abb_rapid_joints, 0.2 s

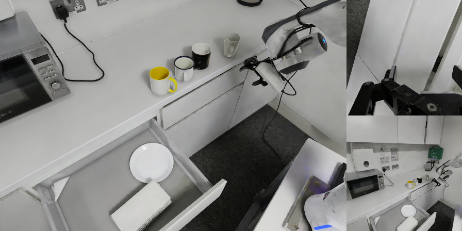R joints -41 15 10 -131 79 163 -25, 517 -309 0, 59 3 -81, 80 17 58, 88. Camera 277 491 710, 39 -46 -80, -76 -65 0
MoveAbsJ [-40.6,15.0,9.8,-131.0,79.0,162.6,-25.1], vmax, fine, tool0;
g_MoveTo 87.6;

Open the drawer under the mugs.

MoveAbsJ [-46.0,27.7,10.8,-118.9,112.1,160.1,-52.2], vmax, fine, tool0;
